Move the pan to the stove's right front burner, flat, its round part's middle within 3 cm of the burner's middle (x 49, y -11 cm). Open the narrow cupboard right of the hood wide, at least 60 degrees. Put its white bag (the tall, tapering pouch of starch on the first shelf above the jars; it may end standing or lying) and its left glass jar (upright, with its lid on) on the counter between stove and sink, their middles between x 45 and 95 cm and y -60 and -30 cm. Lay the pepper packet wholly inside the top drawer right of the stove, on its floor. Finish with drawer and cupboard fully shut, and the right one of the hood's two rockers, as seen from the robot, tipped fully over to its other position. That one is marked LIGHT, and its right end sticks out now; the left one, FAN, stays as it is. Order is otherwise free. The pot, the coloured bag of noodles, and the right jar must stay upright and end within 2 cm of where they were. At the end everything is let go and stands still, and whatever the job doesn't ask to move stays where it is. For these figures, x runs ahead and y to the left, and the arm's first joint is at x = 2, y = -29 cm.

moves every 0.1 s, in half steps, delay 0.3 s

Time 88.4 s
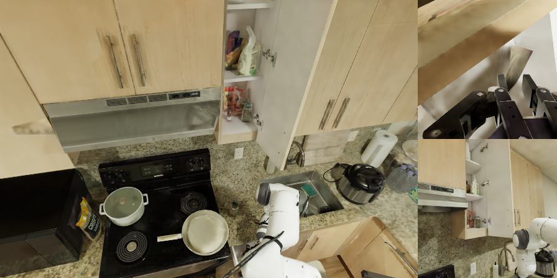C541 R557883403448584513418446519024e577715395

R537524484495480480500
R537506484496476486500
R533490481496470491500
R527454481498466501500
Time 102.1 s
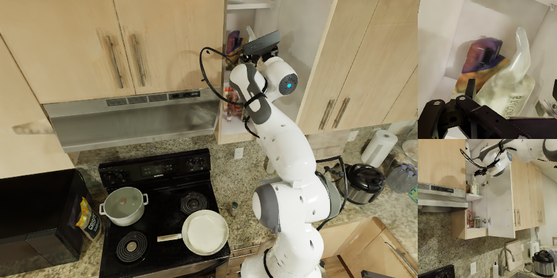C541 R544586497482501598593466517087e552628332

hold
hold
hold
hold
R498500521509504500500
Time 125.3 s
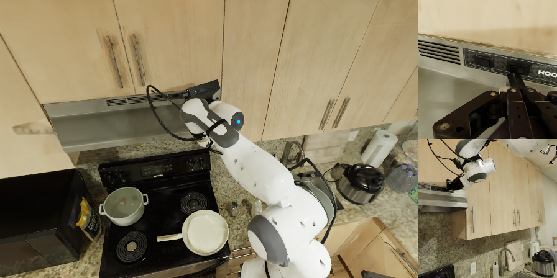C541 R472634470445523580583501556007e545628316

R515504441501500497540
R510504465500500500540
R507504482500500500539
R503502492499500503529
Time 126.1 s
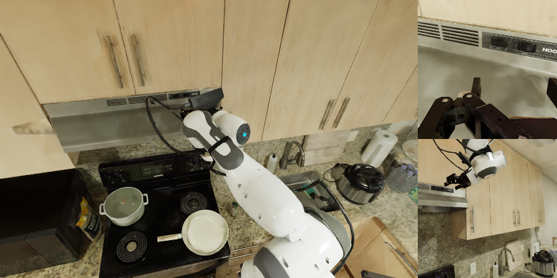C541 R476634455446523581583499556082e547629300

R497496499
R497496499
hold
hold
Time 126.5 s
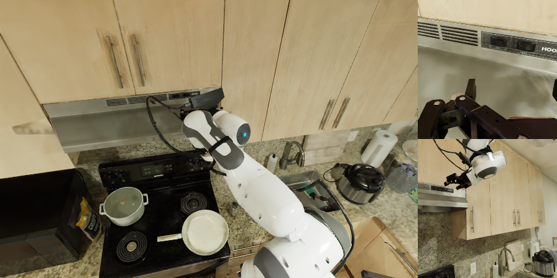C541 R476634455446523581583500556087e547629300

hold
hold
hold
hold
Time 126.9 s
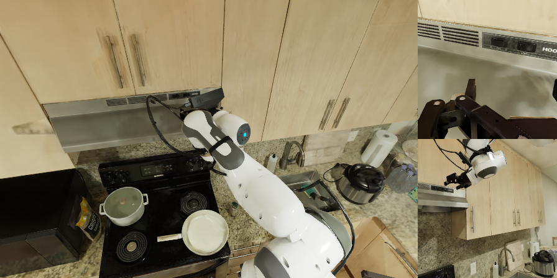C541 R476634455446523581583500556087e547629300

hold
hold
hold
hold
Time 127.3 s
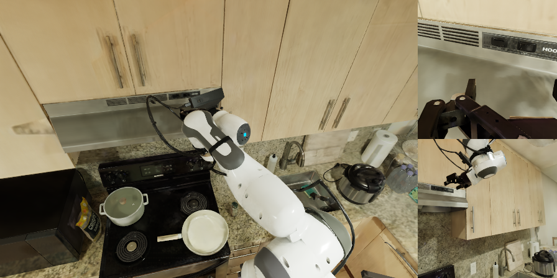C541 R476634455446523581583500556087e547629300

hold
hold
hold
hold
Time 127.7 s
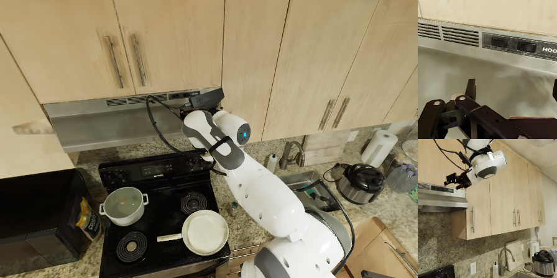C541 R476634455446523581583500556087e547629300

done
